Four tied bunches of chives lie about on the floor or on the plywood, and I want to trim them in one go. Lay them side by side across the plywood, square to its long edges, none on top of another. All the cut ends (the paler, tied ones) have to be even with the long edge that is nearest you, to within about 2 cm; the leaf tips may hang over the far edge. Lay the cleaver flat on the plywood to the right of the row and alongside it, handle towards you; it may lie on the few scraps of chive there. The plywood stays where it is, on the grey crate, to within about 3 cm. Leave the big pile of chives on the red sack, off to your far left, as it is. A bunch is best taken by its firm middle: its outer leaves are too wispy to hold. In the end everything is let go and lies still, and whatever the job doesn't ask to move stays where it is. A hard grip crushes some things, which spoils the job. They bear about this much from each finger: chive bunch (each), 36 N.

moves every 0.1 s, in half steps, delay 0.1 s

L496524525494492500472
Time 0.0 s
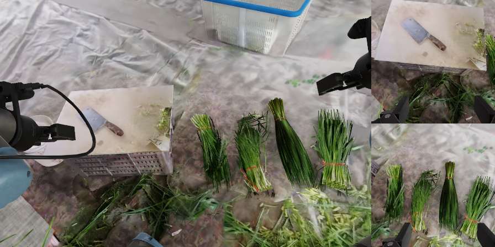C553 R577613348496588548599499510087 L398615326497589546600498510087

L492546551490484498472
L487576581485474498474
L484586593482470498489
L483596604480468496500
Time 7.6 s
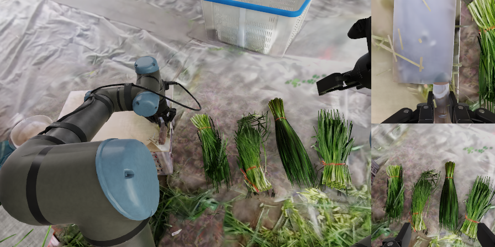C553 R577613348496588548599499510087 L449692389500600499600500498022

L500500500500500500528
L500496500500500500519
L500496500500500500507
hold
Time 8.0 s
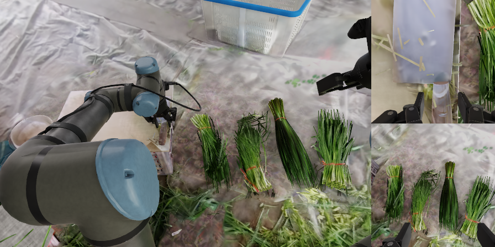C553 R577613348496588548599499510087 L449692389500600499600500498050

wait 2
L500472500
L500444500
L515402505501498504538
L531382507501494507538
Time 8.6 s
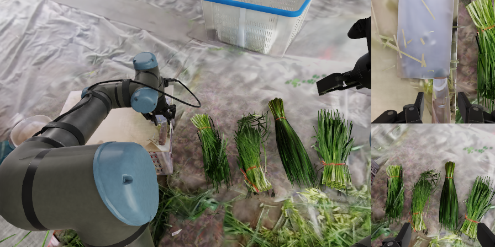C553 R577613348496588548599499510087 L449686389500600499600500498050

L580406517501492510537
L614446522501492510524
L642492526501494510512
L640510525500494508500
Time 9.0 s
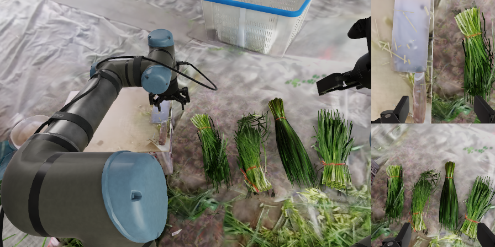C553 R577613348496588548599499510087 L464671392494600500600506503087

L637538525498494510500
L632554524498492510500
L614586519499492511500
L598604517501492510500
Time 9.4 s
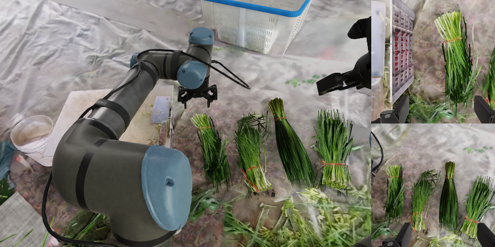C553 R577613348496588548599499510087 L488677397488599499599512507087

L572626511499494511500
L555634507498494510500
L531644502498492510500
L521646500500492508500
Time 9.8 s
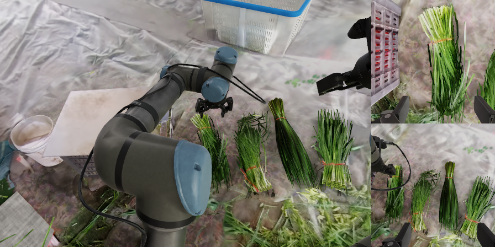C553 R577613348496588548599499510087 L500699399482598498598518512087

L511650498498492510500
L513650496498494510500
L511628498498494510500
L510604499500496508500
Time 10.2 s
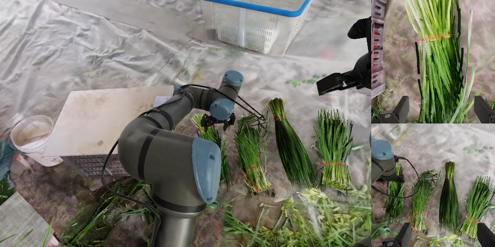C553 R577613348496588548599499510087 L503725399477597496596524516087

L506558500
L503528497
hold
hold
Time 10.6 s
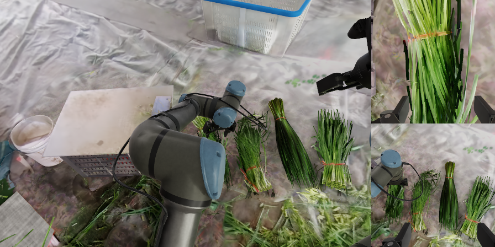C553 R577613348496588548599499510087 L504735399474596495595526518087

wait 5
L491520502
L484538503
L476558503
L476562503
L477564502
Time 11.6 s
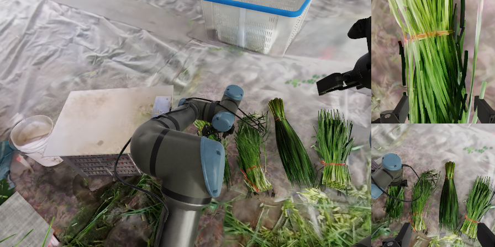C553 R577613348496588548599499510087 L502741399474596495595526517087

L480560502
L483550499
L486542499
L489534499
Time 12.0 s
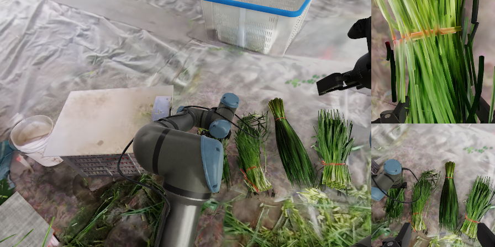C553 R577613348496588548599499510087 L498752399474596495595527517087

L489534499
L492520500
L494510500
hold
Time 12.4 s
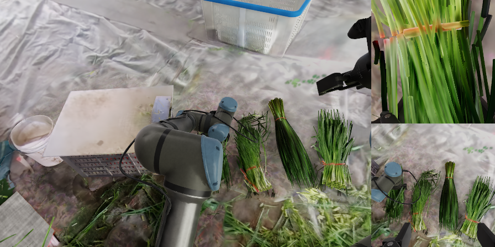C553 R577613348496588548599499510087 L497757399474596495595527517087

hold
L499496501500498500460
L499492501500498500460
L499492501500498500460
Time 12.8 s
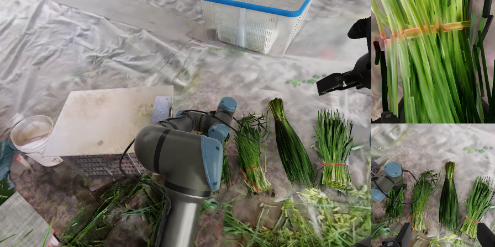C553 R577613348496588548599499510087 L497757399474596495595527518086

L500492503500500500460
L500494503500500500460
L500494503500500500460
L500494503
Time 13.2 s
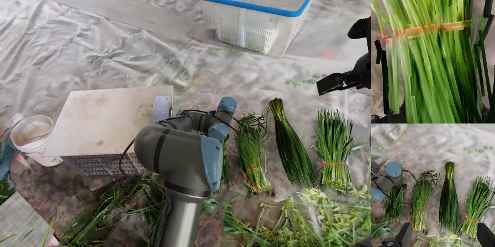C553 R577613348496588548599499510087 L497757398474596495595527518077

L500494503
L500496503
L501496501
hold
hold
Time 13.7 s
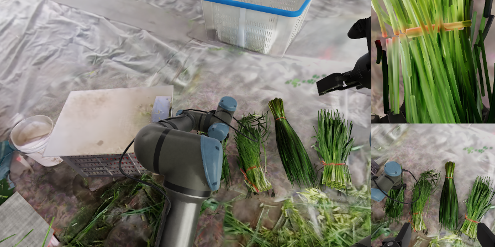C553 R577613348496588548599499510087 L497757399474596495595527518077

hold
hold
L500464500
L500430500
L500386500
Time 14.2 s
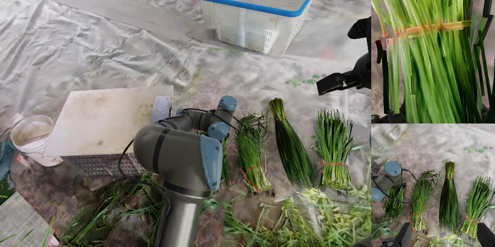C553 R577613348496588548599499510087 L497753399474596495595527518077

L499370499
L499356499
L500356500
L501356501
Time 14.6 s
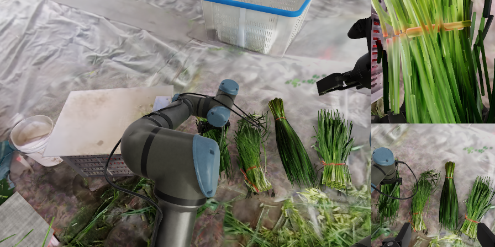C553 R577613348496588548599499510087 L497729399474596495595527518077

L501358501
L500358500
L500358500
L500356500
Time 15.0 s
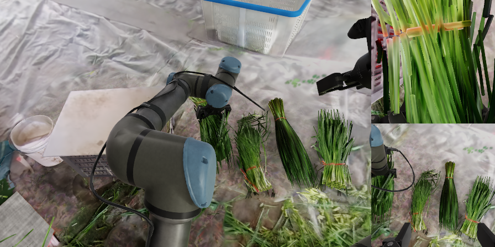C553 R577613348496588548599499510087 L497703399474596495595527518077

L500356500
L484360501
L469364501
L429390502500480500490
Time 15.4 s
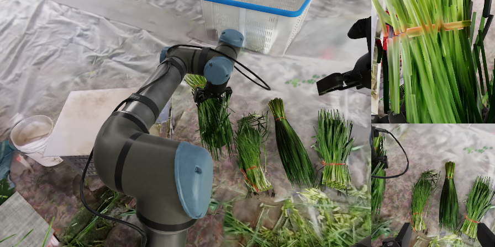C553 R577613348496588548599499510087 L496680399474596495595527518076

L405414502500458500490
L374456500500436500490
L367480501500428500490
L357502499500424500490
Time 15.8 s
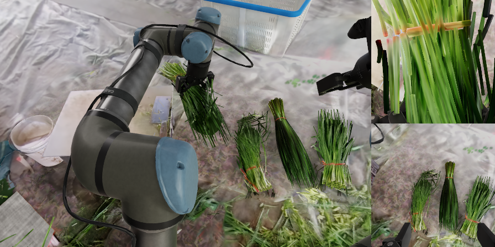C553 R577613348496588548599499510087 L478663399476596488586527543076

L358506501500424500490
L357508499500426500490
L358508501500424500490
L360508499500424500490
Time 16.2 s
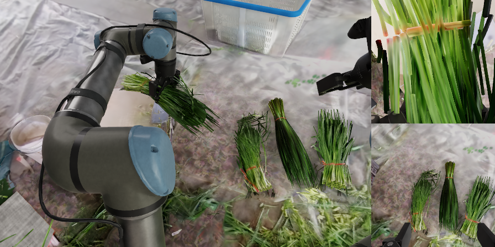C553 R577613348496588548599499510087 L451664399484596478556527578076

L360508499500424500490
L360508499499426499490
L360508499499424499490
L360508502499424499490
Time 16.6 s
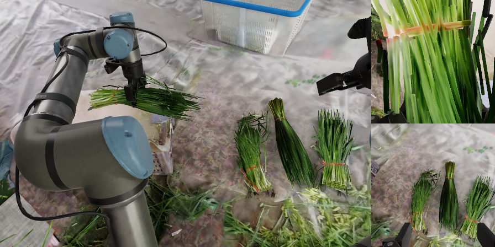C553 R577613348496588548599499510087 L426665399496596474514527595076

L357512502500424500490
L358514504500426500490
L360514505500424500490
L359518508499424499490
